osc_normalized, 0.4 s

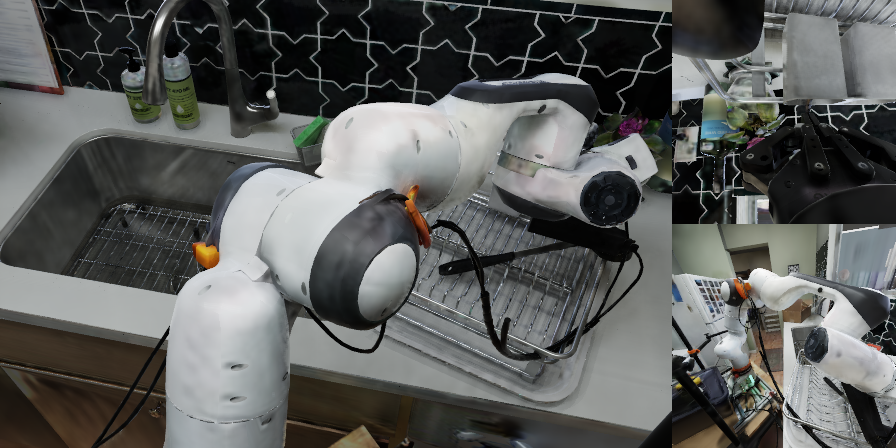R 768 205 162, 64 52 -56, -59 81 7, 5. Camera 1 -210 848, 37 57 -73, 84 -55 0

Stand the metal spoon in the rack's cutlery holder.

[0.000, 0.003, 0.003, 0.000, 0.000, 0.000, 1.00]
